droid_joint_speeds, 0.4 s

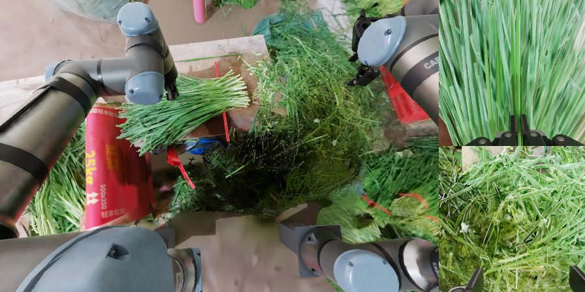R joints -86 -104 -96 -70 90 -72, 577 -393 181, 0 0 -100, 97 -23 0, 87. L joints -86 -107 -105 -57 87 -93, 564 191 95, 0 -6 -100, 99 11 0, 7. Camera 222 60 738, 22 -3 -98, -3 -100 2

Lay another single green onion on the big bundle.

[0.00, 0.00, 0.00, 0.00, 0.00, 0.00, 0.00, 0.00, -0.02, 0.00, 0.02, 0.00, 0.00, 0.92]
